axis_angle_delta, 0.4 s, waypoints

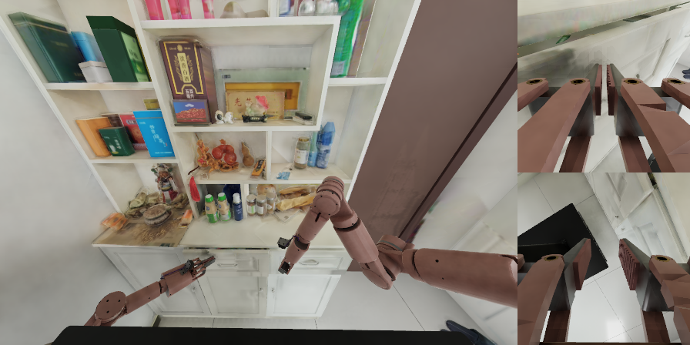R 347 -82 82, 12 21 -97, 87 -49 0, 30. L 437 230 -49, 69 -62 -37, -67 -74 0, 5. Base. Camera 49 -1 623, 88 2 -48, 1 -100 -1

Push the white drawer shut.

right rotation: 0.00 0.43 0.91 0.1; gripper: 3.1
left position: 2.4 0.0 0.1; rotation: 0.39 -0.89 -0.24 0.4; gripper: 0.4
base: 0.0 0.0 0.0
